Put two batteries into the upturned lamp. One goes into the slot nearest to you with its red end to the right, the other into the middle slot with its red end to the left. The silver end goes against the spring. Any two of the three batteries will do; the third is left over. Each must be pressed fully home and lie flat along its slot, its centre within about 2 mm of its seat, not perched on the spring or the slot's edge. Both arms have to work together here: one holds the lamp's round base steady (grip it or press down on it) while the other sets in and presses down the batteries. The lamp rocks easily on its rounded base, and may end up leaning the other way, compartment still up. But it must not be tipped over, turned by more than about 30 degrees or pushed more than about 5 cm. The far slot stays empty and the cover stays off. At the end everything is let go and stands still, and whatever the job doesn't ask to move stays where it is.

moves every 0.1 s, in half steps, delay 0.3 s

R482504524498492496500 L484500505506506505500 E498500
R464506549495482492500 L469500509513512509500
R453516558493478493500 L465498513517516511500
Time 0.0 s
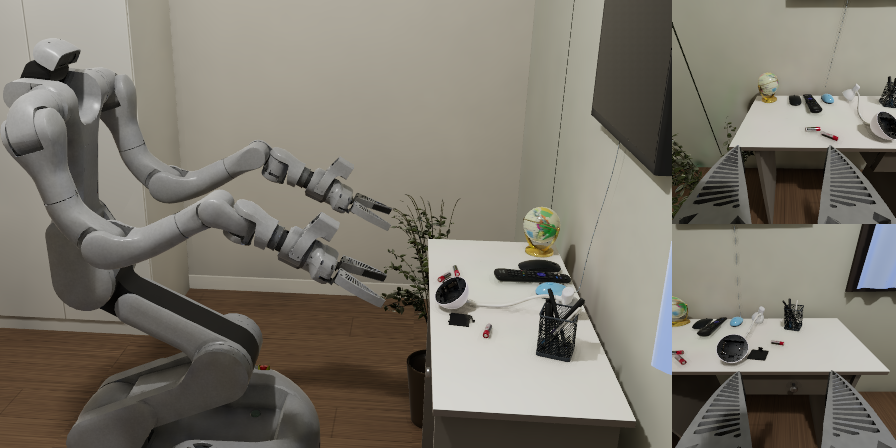C520 R523673629590544491490500400119e368653655 L538673744589545494493501400119e381652769 E500530

R467514535496486496500 L477500514513510507500
R467514537498486496500 L477498516513508507500
R461508554495480492500 L469500511515512509500
R451514560495478492500 L465498517517514511500
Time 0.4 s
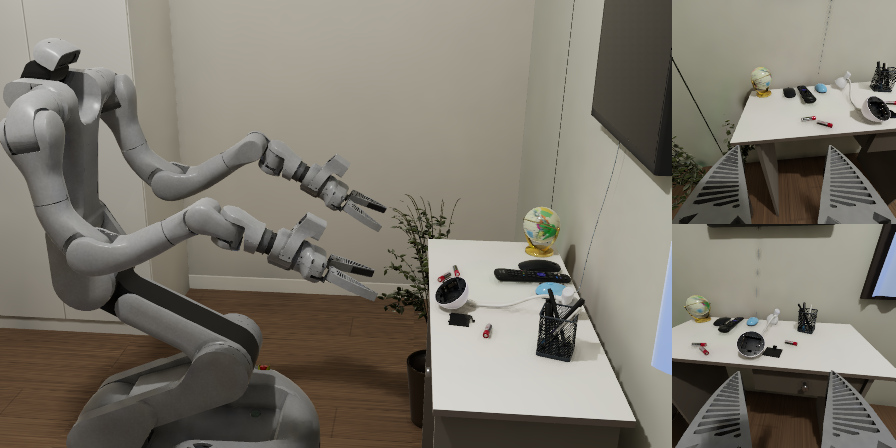C520 R517674637592539499501497400119e360657653 L532673744586550491485508401119e381650775 E500530

R467514535498486496500 L479498516511510507500
R467514537496486496500 L479496514511510507500
R461510554495482492500 L469500509513514511500
R453514562495478492500 L463498515517514511500
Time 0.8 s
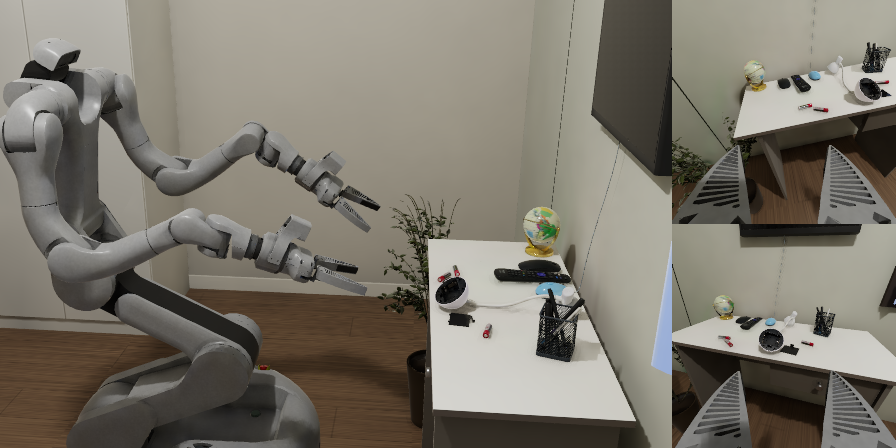C520 R510675646593535510512494401119e350660649 L527673746582557489476516404119e383647783 E500530

R467512539496486496500 L479496514510508505500
R467510537495486494500 L479496510511510507500
R459508554495480492500 L466500507513514511500
R451516560493478493500 L463496517517514511500
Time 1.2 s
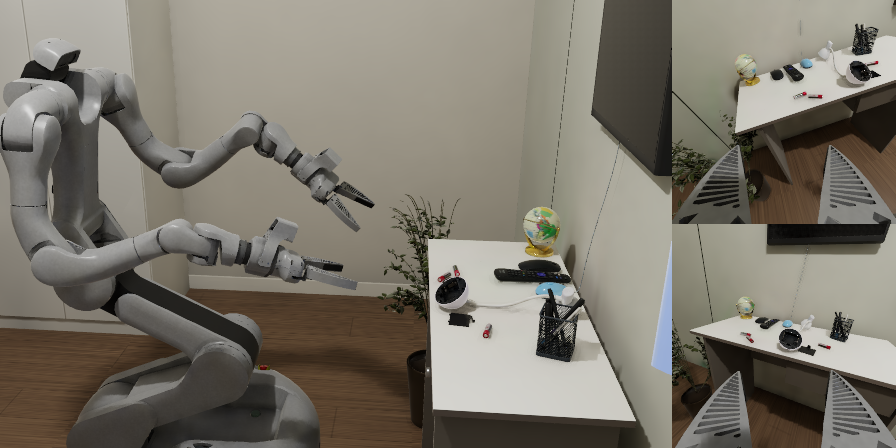C520 R504676655593531519523491403119e342661647 L521674748577562488468522408119e385642790 E500530

R469512537496486496500 L477498518513506509500
R467512535495486494500 L481492534517504509500e525394576
R458510552495480492500 L473490538521510510500e522390566
R451518560493478493500 L474484546523512508500e517394555
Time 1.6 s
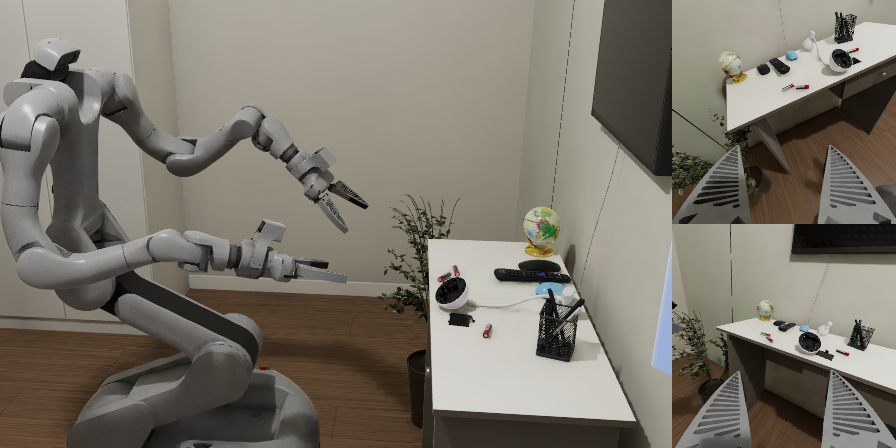C520 R497678665591527530535486407119e334662643 L515675746572568484456525414119e386632802 E500530

R469514535496488496500 L493478537514506503500
R467514535496486496500 L490480525512506503500
R458512552493480493500 L471494515515512509500
R451516558493478493500 L470490523517514509500
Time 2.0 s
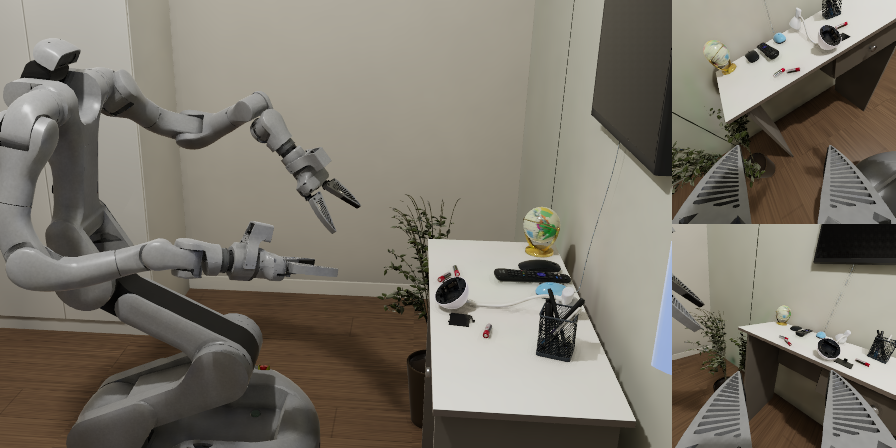C520 R490678674589523540544482412119e330662640 L508676749565575486448531420119e390616812 E500530

R469512535496486496500 L488484519510508503500
R469512535495486494500 L485486515510508505500
R458514552493482493500 L467498511513512511500e509434509
R451518560493478493500 L472484519515514509500
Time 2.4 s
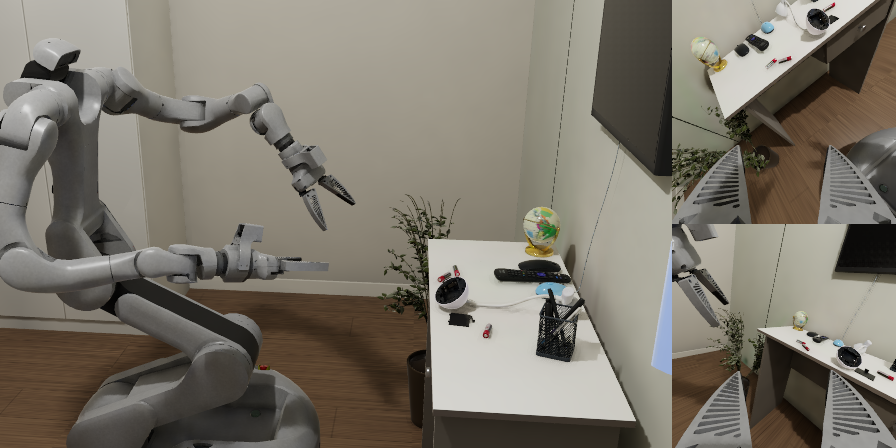C520 R483680684584521550554477419119e326661637 L503675753560579489440536428119e392603816 E500530

R467512537496486496500 L491476515508508501500
R469512535495486494500 L489480513510508503500
R456512552493480493500 L471494515515512509500e510438499
R451514558493478493500 L473480514515514509500
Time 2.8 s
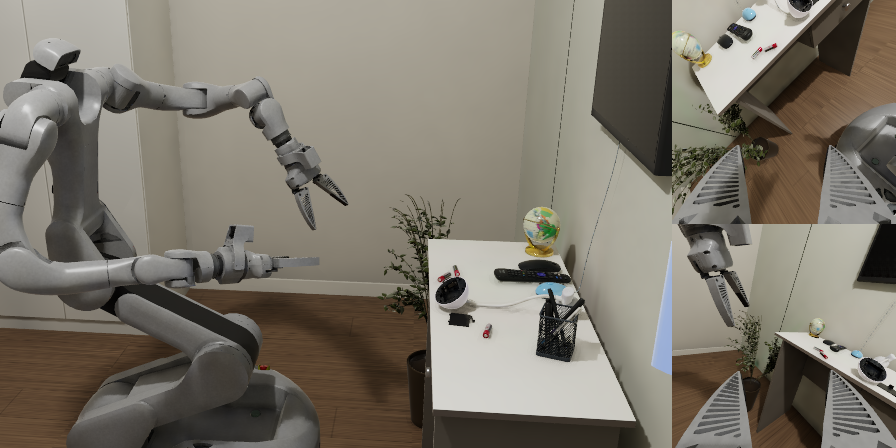C520 R476682693579518559562472427119e324661635 L496676754553584492432537437119e394592817 E500530

R471508535495486494500 L495472508508510501500
R473508534495486494500 L493476509508510501500
R462508549493482493500 L473492510513512509500
R455510558493478491500 L469490513515514511500e511440489
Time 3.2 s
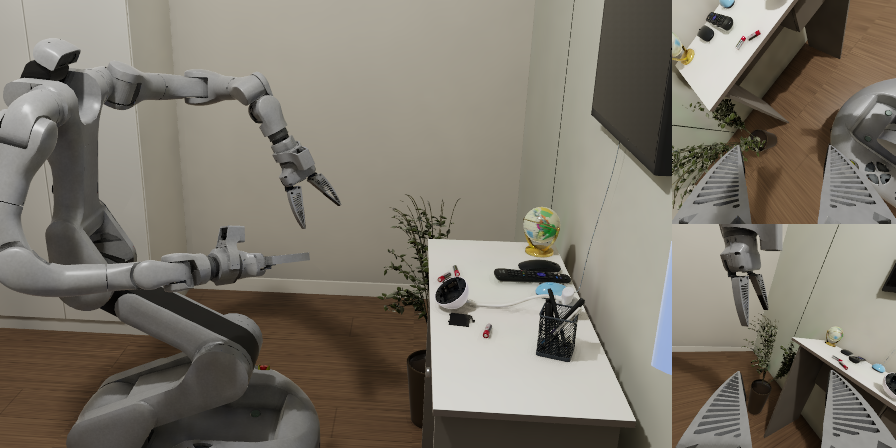C520 R468684702572517567569466435119e323660633 L490677757547588495424537446119e396583817 E500530

R473506534495486494500 L495472506508508501500
R493502511 L488470505512514503500
L459492516521520512500
L478482506513514507500
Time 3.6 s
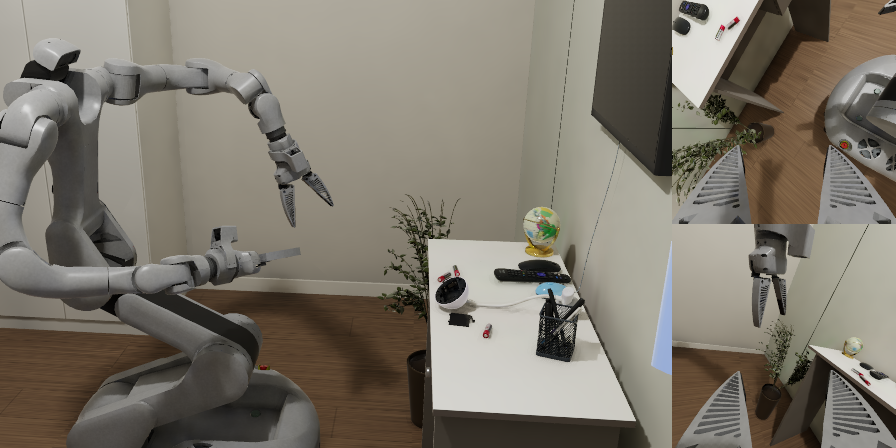C520 R461685711564516575574461445119e324660632 L484677759540591500418536456119e397574816 E500530

L490472503510512503500
L473490508515514509500
L472490506515514509500
L490486503508508503500
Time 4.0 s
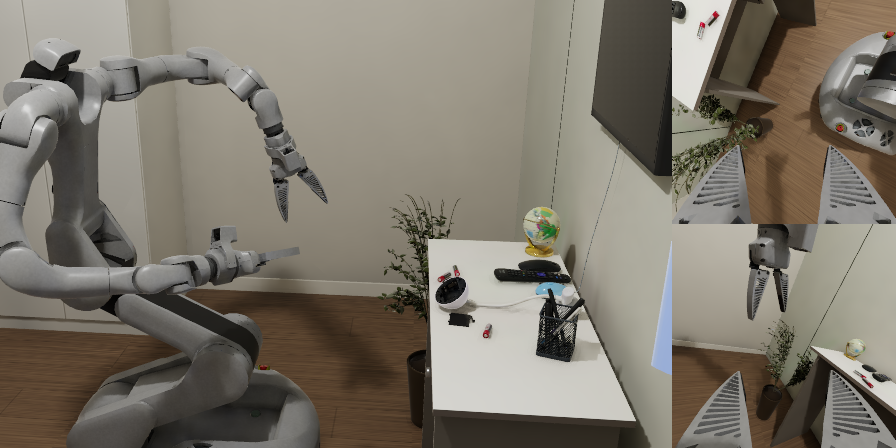C520 R460685712564516575574461446119e324660632 L477676762534594506412534468119e399567813 E500530

L490488503506508503500e501464486
L484496505506508505500e503460484
L496484498506508501500
L498488500506506499500
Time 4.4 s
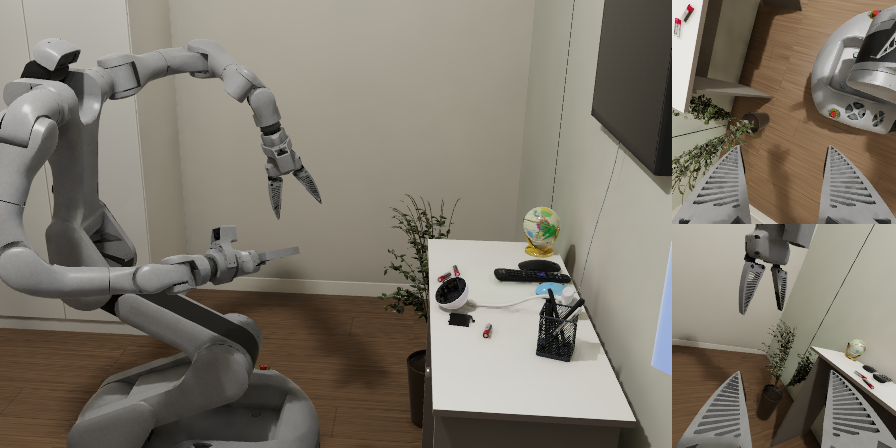C520 R460685712563516576574460446119e324660632 L472677763529595511407531478119e401561810 E500530

L490496501504506502500
L488498505504506504500e501472486
L488496503506506503500e502466480
L502486498504506500500
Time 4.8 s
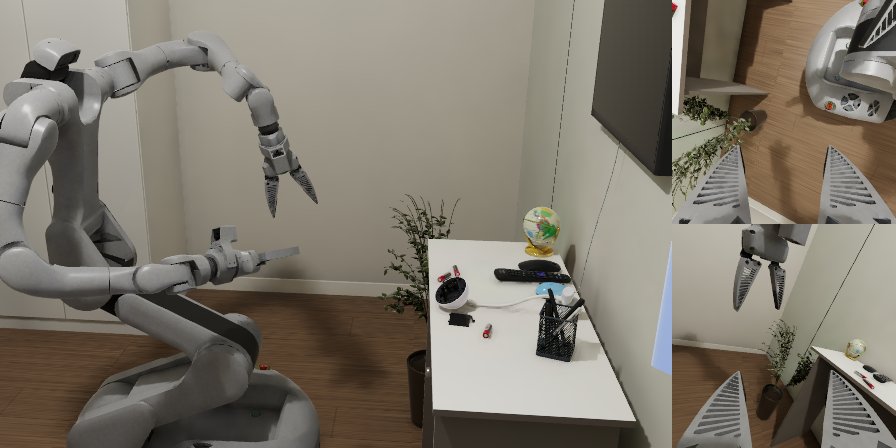C520 R460685712563516576574460446119e324660632 L469676764528595514406530484119e401556808 E500530

L502492498
hold
hold
hold
